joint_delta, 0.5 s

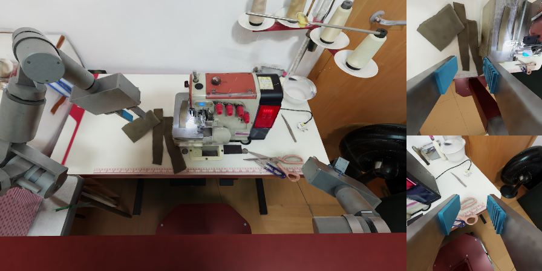R joints 71 -115 64 124 -54 -72 -142, 271 -360 152, 66 -27 -70, -49 -87 -12, 39. L joints -126 -86 124 -107 -36 114 -54, 415 209 210, 14 -30 -94, 1 -95 30, 38. Torso joints 194. Base. Head 0 60. Camera 61 -1 709, 49 0 -87, -1 -100 0

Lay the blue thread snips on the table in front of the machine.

R845495512327574056717499 L500500500500500500500499 B500500500 E500499
